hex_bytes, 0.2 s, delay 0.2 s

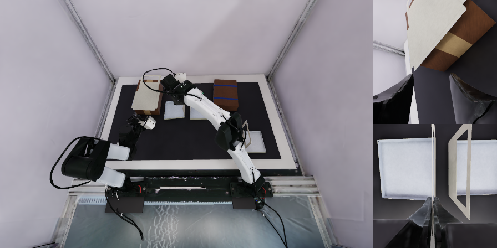R -44 690 539, 5 74 67, 100 -6 -1, 1. L -290 749 474, 17 16 97, 56 80 -23, 44. Camera 855, -2 87 49, 100 3 0

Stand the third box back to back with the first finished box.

80280580280A7F8803FFF80080080080080080087A
